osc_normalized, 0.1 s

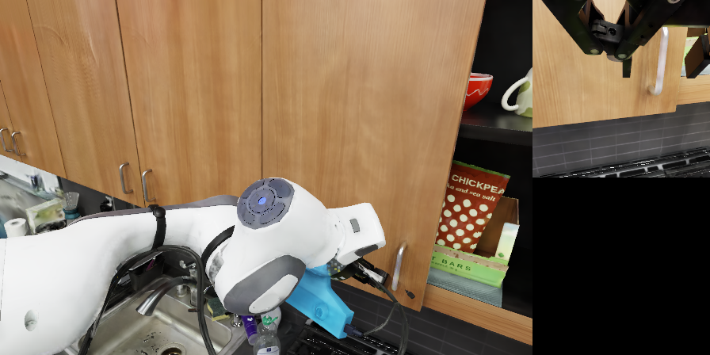R 497 -300 625, 72 -15 -68, -20 -98 0, 55. Camera -44 -469 1034, 75 55 -37, 59 -81 0

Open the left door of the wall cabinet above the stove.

[0.018, -0.006, -0.005, -0.004, -0.010, -0.005, -0.22]
